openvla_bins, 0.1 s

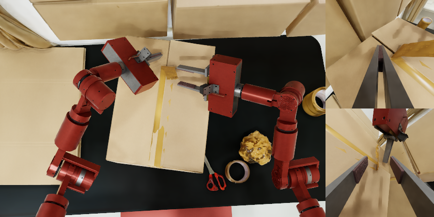R 58 -96 929, -85 -27 46, -5 -82 -56, 48. L -16 -163 986, 58 -31 75, 61 78 -15, 0. Camera 1221, 0 -20 -98

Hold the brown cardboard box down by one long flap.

128 128 128 128 128 128 129 128 128 128 128 128 128 0
